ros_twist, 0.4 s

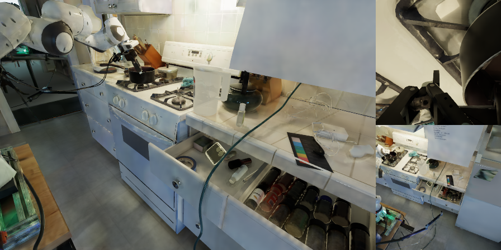R 798 298 271, 36 -25 -90, 54 84 -2, 55. Camera 128 -758 565, 64 60 -48, 70 -72 2

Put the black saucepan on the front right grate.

twist: {linear: {x: 0.000, y: -0.001, z: -0.002}, angular: {x: 0.00, y: -0.01, z: 0.01}}
gripper: {position: 0.015}
